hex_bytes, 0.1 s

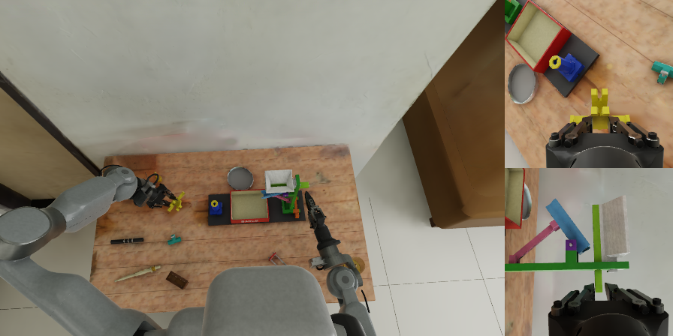R 194 1050 414, -29 1 96, -2 -100 1, 19. L -294 1161 430, 40 91 13, -64 37 -67, 23. Camera 1272, 0 90 44, 100 0 0

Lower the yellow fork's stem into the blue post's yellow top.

800800800800800800C998367B980E81B842788FFF
